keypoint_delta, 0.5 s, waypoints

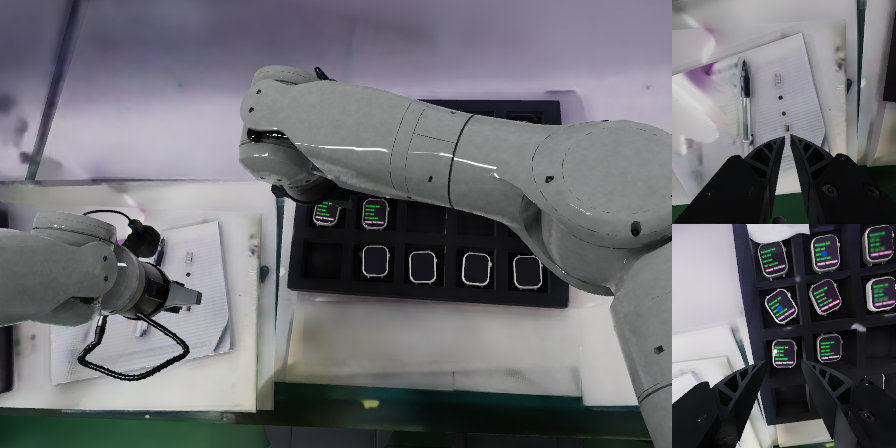R -129 783 242, 1 100 0, 98 -1 -19, 43. L -340 786 108, 0 100 0, 99 0 -12, 16. Camera 846, -13 96 26, 99 14 0

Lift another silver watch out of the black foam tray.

R500541499504499500496499501 L500500500505500500496500501
